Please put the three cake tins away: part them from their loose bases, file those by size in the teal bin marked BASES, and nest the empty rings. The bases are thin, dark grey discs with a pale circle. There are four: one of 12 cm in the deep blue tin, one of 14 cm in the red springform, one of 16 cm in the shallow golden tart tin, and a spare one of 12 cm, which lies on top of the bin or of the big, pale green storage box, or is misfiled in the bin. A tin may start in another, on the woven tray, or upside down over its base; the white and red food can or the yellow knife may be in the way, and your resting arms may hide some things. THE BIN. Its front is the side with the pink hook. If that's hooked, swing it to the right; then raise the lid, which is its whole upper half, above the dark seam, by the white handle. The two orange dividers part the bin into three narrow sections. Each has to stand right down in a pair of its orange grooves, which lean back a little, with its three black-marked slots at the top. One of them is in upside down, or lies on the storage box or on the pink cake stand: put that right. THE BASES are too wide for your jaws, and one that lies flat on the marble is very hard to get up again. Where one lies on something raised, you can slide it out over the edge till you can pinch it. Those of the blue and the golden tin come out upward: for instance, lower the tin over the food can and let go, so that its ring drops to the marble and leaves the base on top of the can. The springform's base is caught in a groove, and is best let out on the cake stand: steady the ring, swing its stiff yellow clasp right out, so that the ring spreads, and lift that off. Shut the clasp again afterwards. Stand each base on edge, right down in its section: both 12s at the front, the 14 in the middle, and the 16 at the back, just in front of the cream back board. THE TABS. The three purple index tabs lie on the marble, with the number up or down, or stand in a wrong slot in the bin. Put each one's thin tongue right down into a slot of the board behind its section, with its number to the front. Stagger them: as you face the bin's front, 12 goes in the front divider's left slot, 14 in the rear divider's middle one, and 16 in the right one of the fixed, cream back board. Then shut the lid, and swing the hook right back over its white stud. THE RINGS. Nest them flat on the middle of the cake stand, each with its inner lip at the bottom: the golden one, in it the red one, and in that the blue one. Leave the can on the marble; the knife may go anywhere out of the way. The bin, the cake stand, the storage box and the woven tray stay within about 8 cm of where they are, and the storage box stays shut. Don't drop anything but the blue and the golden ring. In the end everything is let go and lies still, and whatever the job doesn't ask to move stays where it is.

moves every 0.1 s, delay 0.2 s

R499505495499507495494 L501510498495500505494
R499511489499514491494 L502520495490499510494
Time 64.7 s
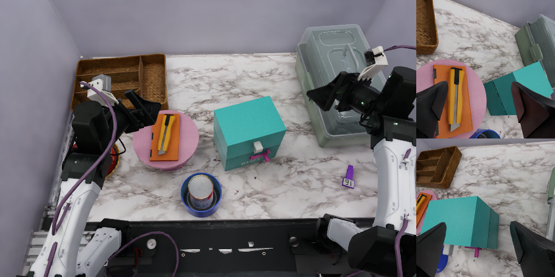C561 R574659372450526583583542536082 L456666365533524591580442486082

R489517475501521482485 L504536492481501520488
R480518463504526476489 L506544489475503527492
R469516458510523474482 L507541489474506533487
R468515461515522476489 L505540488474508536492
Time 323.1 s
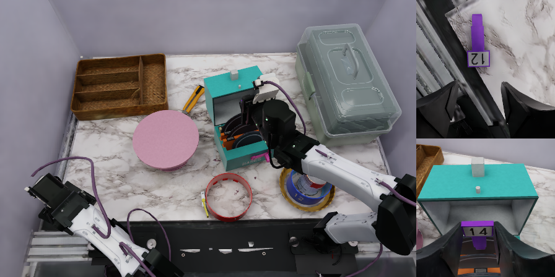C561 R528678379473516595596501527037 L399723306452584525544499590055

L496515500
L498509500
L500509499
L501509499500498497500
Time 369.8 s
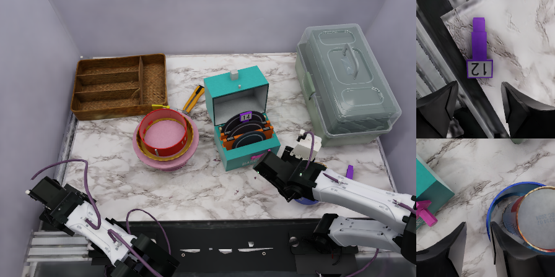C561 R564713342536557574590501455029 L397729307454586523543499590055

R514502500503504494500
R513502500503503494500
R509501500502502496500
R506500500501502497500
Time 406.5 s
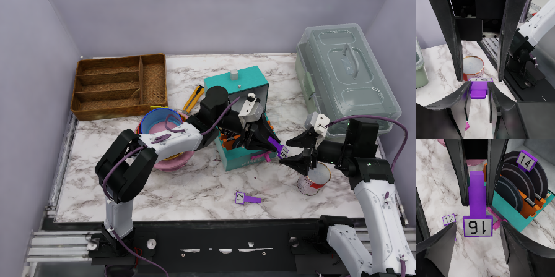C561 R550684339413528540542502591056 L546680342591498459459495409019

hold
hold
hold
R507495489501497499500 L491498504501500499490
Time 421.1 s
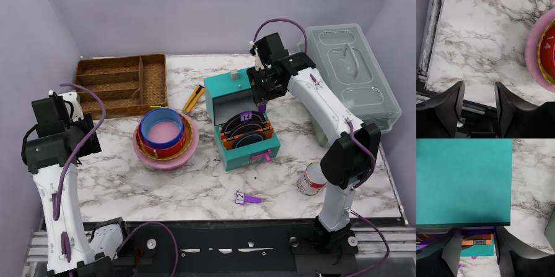C561 R540692390487586549596499528037 L416678342482577561596499529038

R501496496
R501496498
R500498499
hold
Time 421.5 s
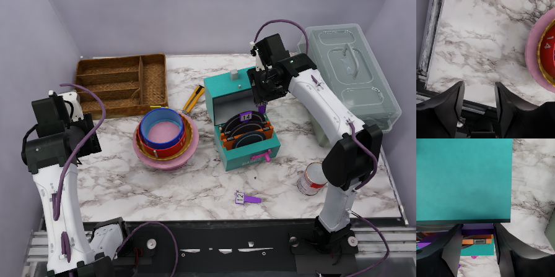C561 R541692389486586549596499528037 L416678342482577561596499529038

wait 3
R499502501
R499505500499500500490
R498507500
R498508501498500500490
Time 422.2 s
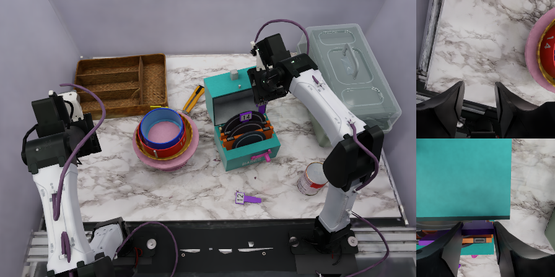C561 R541691389486586550596499528037 L416678342482577561596499529038

R498508502
R497509504
R498511503
R498513502500500500490
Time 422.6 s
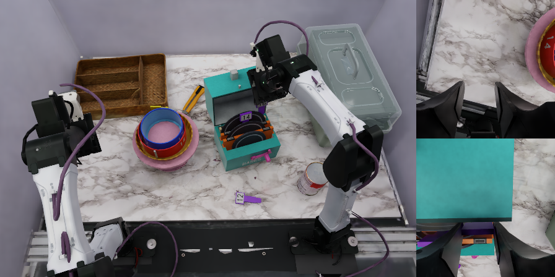C561 R540692389486586549596500528037 L416678342482577561596499529038

R500517498
R501520496499500499490
R501518497
R500509499
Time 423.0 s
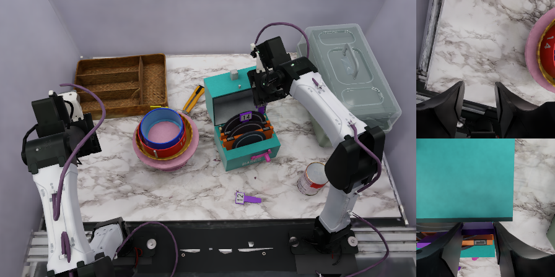C561 R540694389485585550596500528037 L416678342482577561596499529038

R500504499
R500504499
R500504499
R500504499
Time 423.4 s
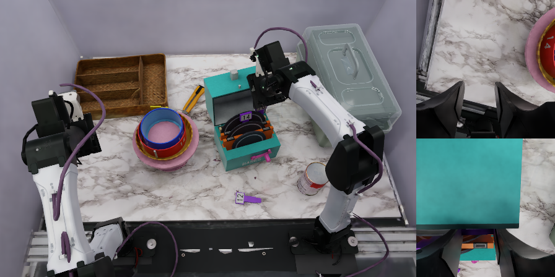C561 R540696388485585550596500529037 L416678342482577561596499529038

R500504499
R500504499
R500504499
R500504499
R500504499
R500504499
R500504499
R500504499499501499514
R501504500499501498511
R501504500499501499511
R501501501
R502500502
R502500502
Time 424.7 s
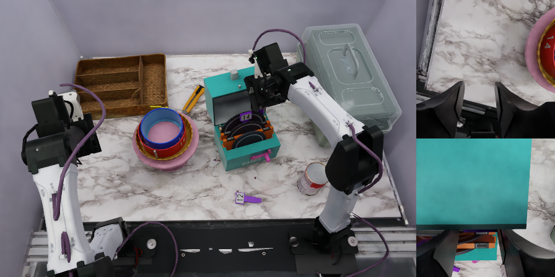C561 R540697387485586549596500529048 L416678342482577561596499529038

R502500502
R502500502
R501499502
R501498502
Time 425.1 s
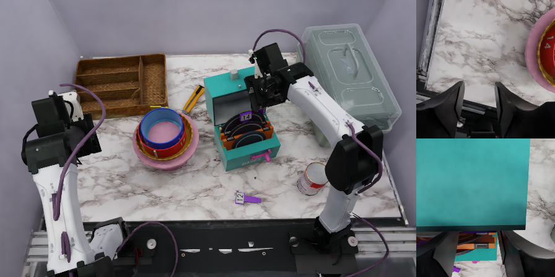C561 R540698388486586549596500528048 L416678342482577561596499529038

R501497501
R501497501
R500497501
R500497501
R499497501
R499497500
R500498500
hold
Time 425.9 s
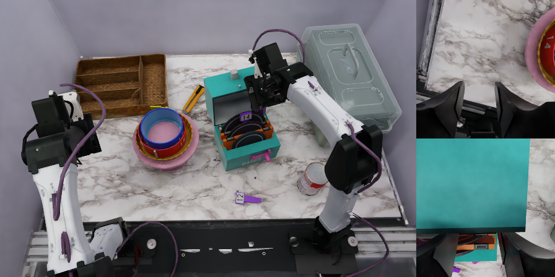C561 R540698388486586549596499528048 L416678342482577561596499529038

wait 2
R502487496
R504475492
R505464489
R506461486500500499500
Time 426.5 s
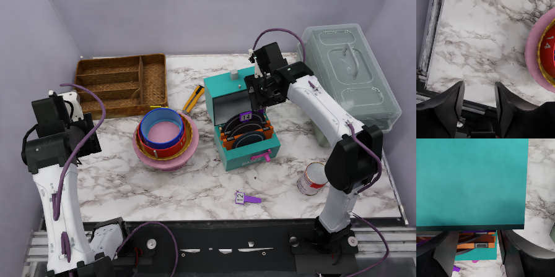C561 R540696388486586549596499528048 L416678342482577561596499529038

R505465482
R505470479498499498500
R501483473497496497500
R495493468496492496500
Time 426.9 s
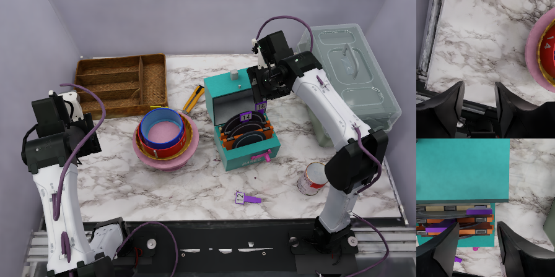C561 R541686386486585550596499528048 L416678342482577561596499529038

R487507454494485494500
R482517443492479491500
R482527433488473488505
R482531430487469486505
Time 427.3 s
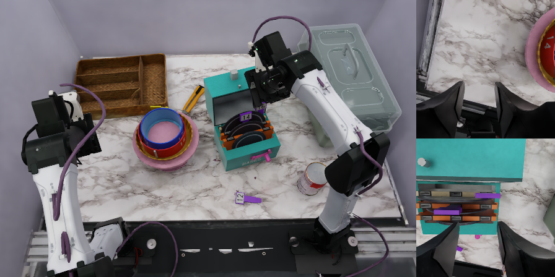C561 R538685379486588545594498534048 L416678342482577561596499529038

R484533432486466484506
R487534431485465483500
R487534434486464484500
R488537437486463484500
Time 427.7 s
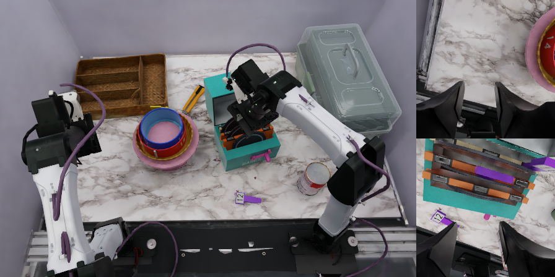C561 R531695359488595529580492560054 L416678342482577561596499529038

R487543440486463483500
R485547442485463483500
R484555445485465483500
R486560446486466483500
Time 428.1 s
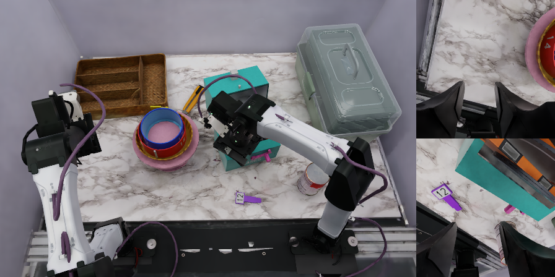C561 R524704342494599515554490584055 L416678342482577561596499529038

R491557456489472487500
R493552465491478491500
R500542478493486494500
R505534486495492495500
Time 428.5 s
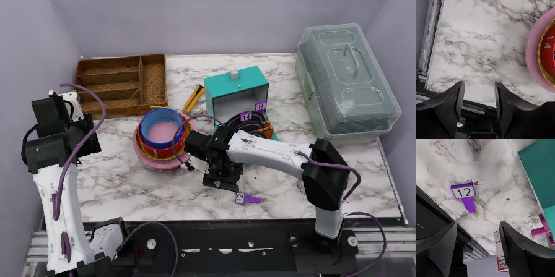C561 R519720327508600504524494597055 L416678342482577561596499529038

R507523491496495497500
R507514492496496498500
R505508492496496498500
R506506492496497498500
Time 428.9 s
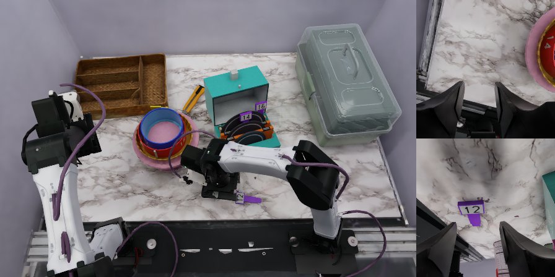C561 R519729325511599503518495598055 L416678342482577561596499529038

R507506491496497498500
R507506491496497498500
R506505492496497498500
R504503494497498498500
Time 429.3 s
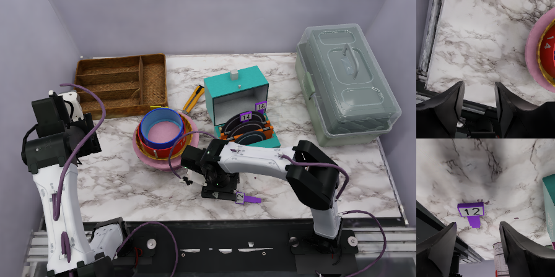C561 R519730325511599502517496599055 L416678342482577561596499529038

R501501496
R502501497
R502501498
R502500499
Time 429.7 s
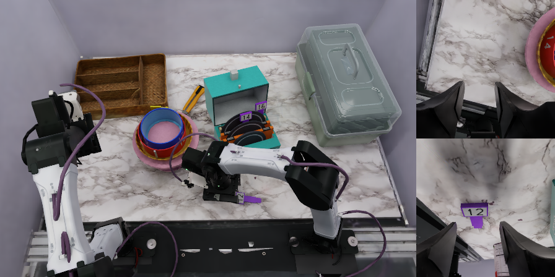C561 R519731323512599500515498599055 L416678342482577561596499529038

R502500500
R502500500
R502499500
R502499500
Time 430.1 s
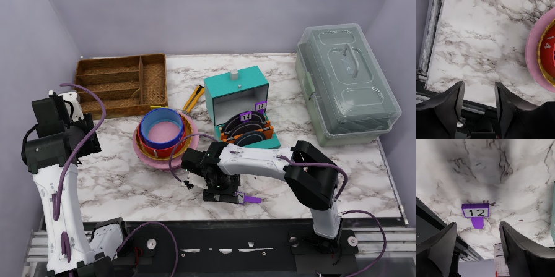C561 R519731323512599500514499599055 L416678342482577561596499529038

hold
hold
hold
R500505500501500501500
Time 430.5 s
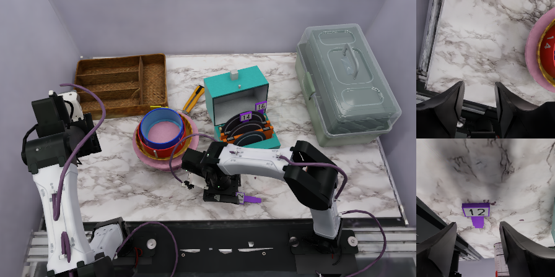C561 R520731323513599499514499599055 L416678342482577561596499529038

R499511500501499502500
R500515500
R497516501501499503500
R495514503502499503500
R496514503501500502500
R496511503
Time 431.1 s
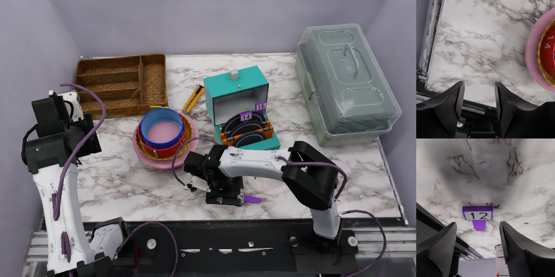C561 R522734322515599498514500599055 L416678342482577561596499529038

R496508503
R495505503501500503500
R495503503502500503500
R496503503502500503500
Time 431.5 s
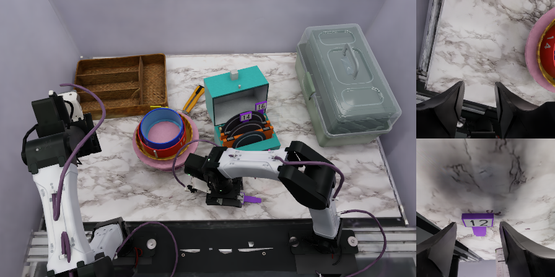C561 R522737322515599498514500599055 L416678342482577561596499529038

R496502503
R497501502
R497499502
R499499501
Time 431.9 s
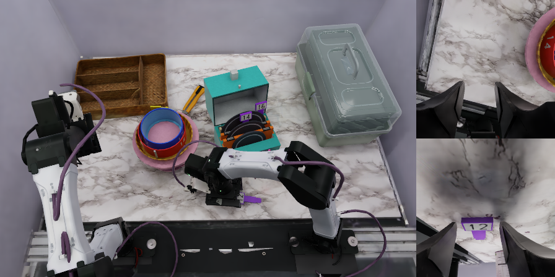C561 R521738322514599499514499599055 L416678342482577561596499529038

R500498500
hold
R500498500
hold
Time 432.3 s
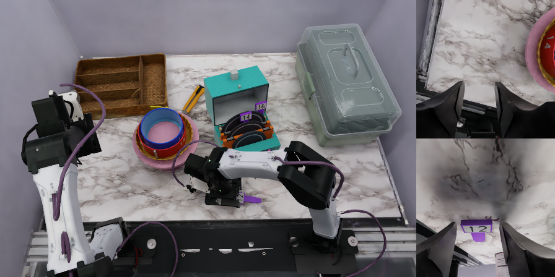C561 R521738322513599499514499599055 L416678342482577561596499529038

R500498500
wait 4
R500498500500500500460
R500498500500500500460
R500498500500500500460
R500498500500500500463
R500499500500500500463
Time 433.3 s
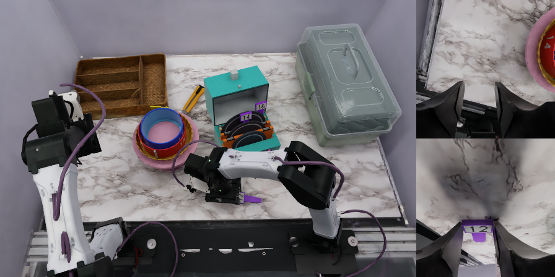C561 R521738322513599500514499599037 L416678342482577561596499529038

R500499500500500500463
R499485501
R498472502501500500490
R497459507507502504490
R496452512512505508490
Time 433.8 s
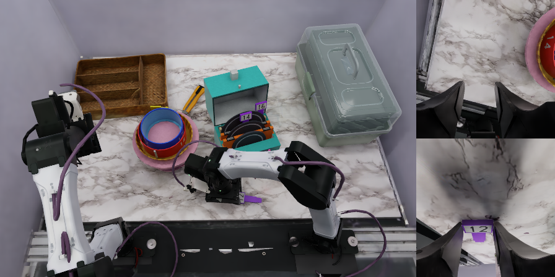C561 R521737322513599499514499599037 L416678342482577561596499529038

R494446523521511515490
R490442533527517521490
R486443540531522526490
R484446544532525530490
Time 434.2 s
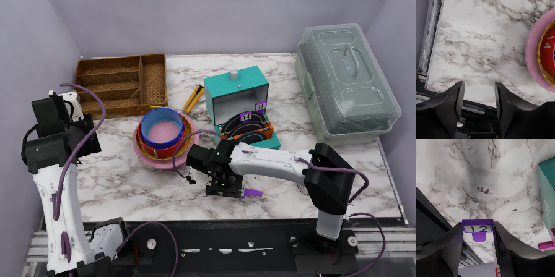C561 R520722325503600509517490598037 L416678342482577561596499529038

R484452546532528533490
R486456547530529534490
R486456548529530536490
R484453548528530538490
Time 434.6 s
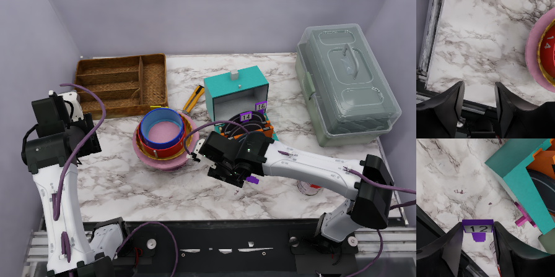C561 R518705333480590538539472588037 L416678342482577561596499529038

R484452547526530539490
R485452546524529539490
R486451547523529540490
R488450548522529540490
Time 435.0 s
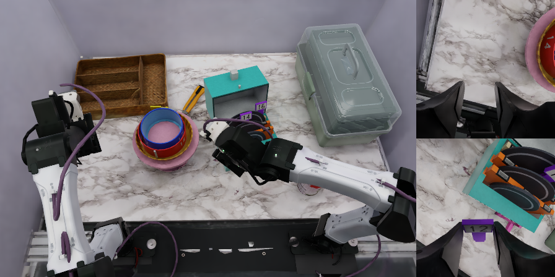C561 R517693342467571563566470569037 L416678342482577561596499529038

R488446552521528540490
R489443555520528539490
R491456553516523532490
R493471550512519524490
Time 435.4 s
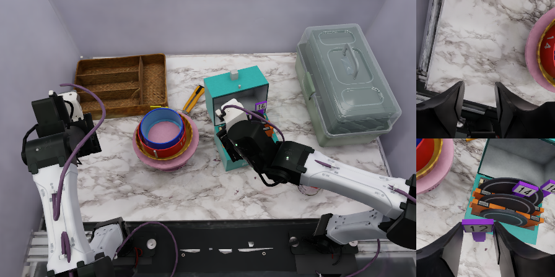C561 R515684350465551579584480551037 L416678342482577561596499529038

R493488541508513517490
R493501534506509511490
R493508523505507510490
R494515516505505509490
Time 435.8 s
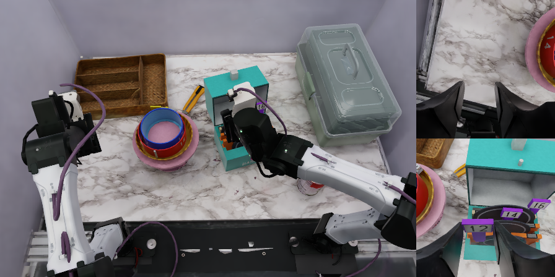C561 R515676363471535589594494534037 L416678342482577561596499529038

R495523510503504506490
R497525508502504505490
R496514509502504505490
R494505510503504506490
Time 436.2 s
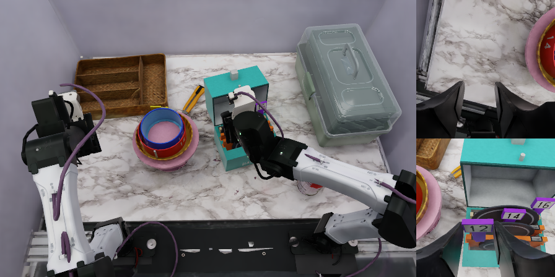C561 R516683364472534590595494532037 L416678342482577561596499529038

R493498511504504507490
R493497511504504507490
R494499511503504506490
R495500510503504506490
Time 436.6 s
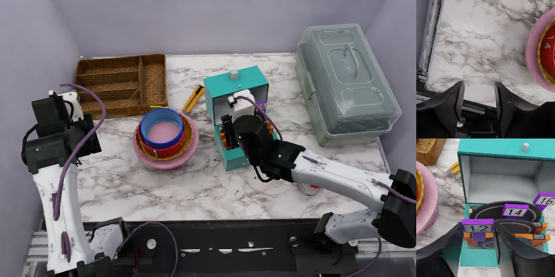C561 R516685364472534590595494532037 L416678342482577561596499529038

R496500509502504505490
R498497507502503505490
R499493505502503504490
R500493504502502503490
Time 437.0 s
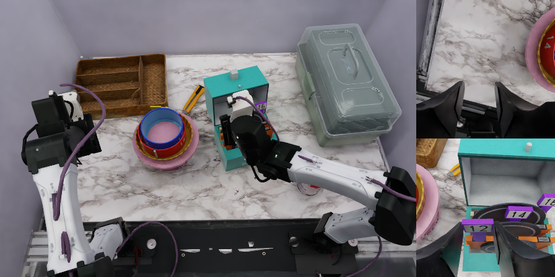C561 R514687365472533590595496530037 L416678342482577561596499529038

R500496502
R500498501
hold
hold
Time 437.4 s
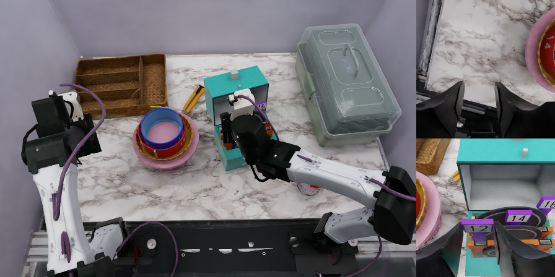C561 R514685366473530592596499528037 L416678342482577561596499529038

hold
R500499500501500500490
R501498501502500501490
R501500500503500501490
R501502499503500501490
R502506497
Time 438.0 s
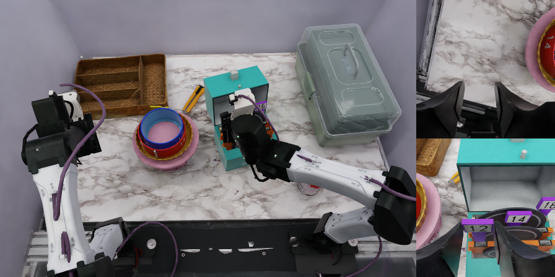C561 R514685367474529592596500528037 L416678342482577561596499529038

R502507496
R501504496
R501501497
R500499497
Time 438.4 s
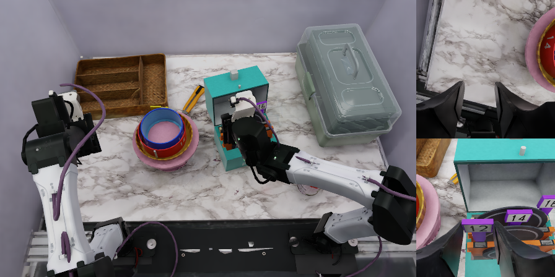C561 R515687367474528592596500527037 L416678342482577561596499529038

R500498498
R500499497
R501500497
R501500497
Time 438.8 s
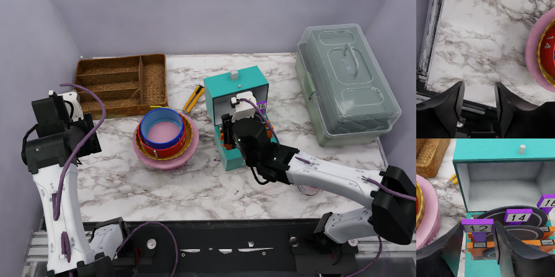C561 R515687367474528593596500527037 L416678342482577561596499529038

R501499498
R500496498
R500496498
R500497499
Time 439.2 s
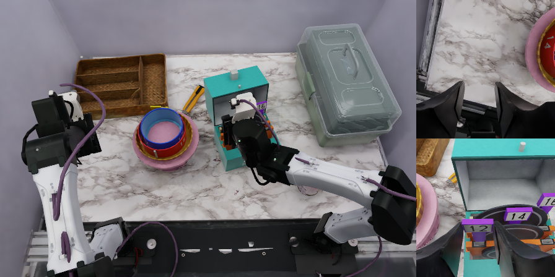C561 R515688367474528593596500527037 L416678342482577561596499529038

hold
hold
hold
hold
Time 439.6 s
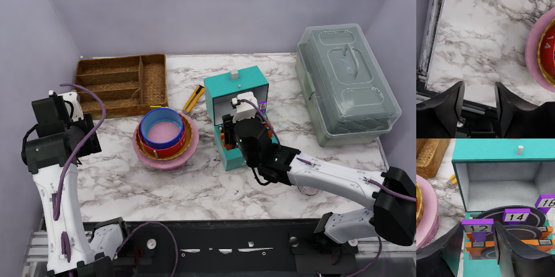C561 R515686366474527593596500527037 L416678342482577561596499529038

hold
hold
R498501498500499499490
R498501497
R498501497
R499501498
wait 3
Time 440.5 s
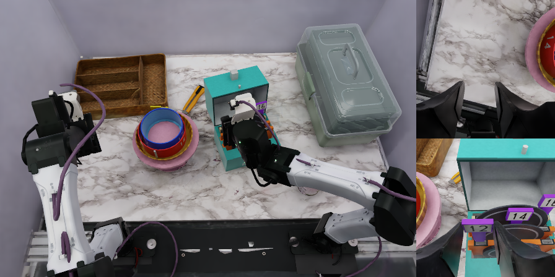C561 R515686366473527592596499528037 L416678342482577561596499529038

hold
R501501500
R501501500
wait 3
R500504500
R500506501500500499490
R499508501499500498490
R498507502
R497507503
R496509504
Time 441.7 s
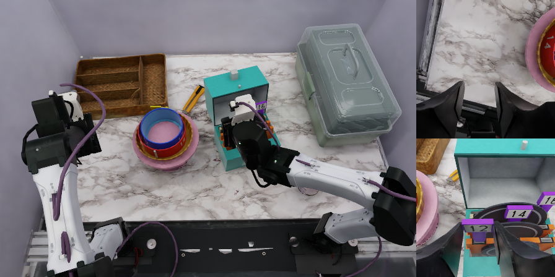C561 R515688365474528592596498528037 L416678342482577561596499529038

R497510503
R498511502501500501490
R500514500
R502518498
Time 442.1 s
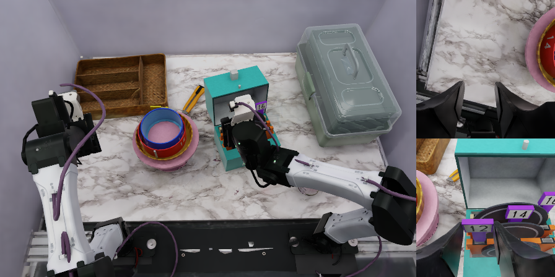C561 R515688365474527592596498528037 L416678342482577561596499529038

R502513499
R500507501
R500504501
R500504501
